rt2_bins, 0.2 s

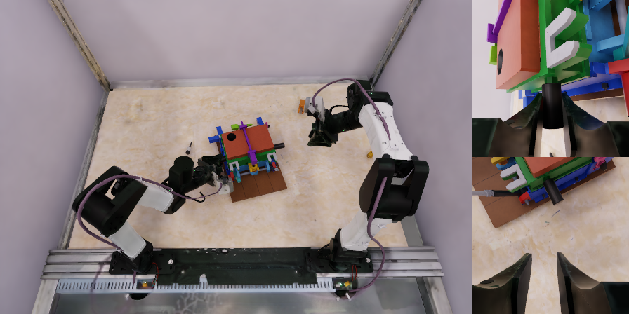R 341 -231 176, 17 74 -65, 97 -22 0, 26. L 325 59 80, 58 -76 -27, -52 -9 -85, 19. Camera -159 -17 945, 49 3 -87, 0 -100 -3

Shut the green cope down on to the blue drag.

0 128 128 128 128 128 128 175 127 128 125 129 121 128 200
